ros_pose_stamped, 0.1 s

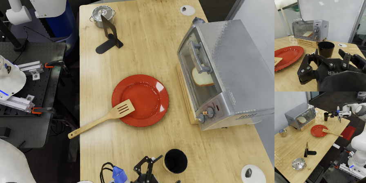R 694 -393 114, 82 55 -15, 55 -83 -2, 88. Camera 580 -418 747, 1 44 -90, 100 -2 0
pose: {position: {x: 0.6939, y: -0.3928, z: 0.1140}, orientation: {x: -0.727, y: -0.213, z: -0.623, w: 0.194}}
gripper: {position: 0.0876}

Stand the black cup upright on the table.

pose: {position: {x: 0.6575, y: -0.4071, z: 0.1324}, orientation: {x: -0.732, y: -0.225, z: -0.614, w: 0.192}}
gripper: {position: 0.0878}
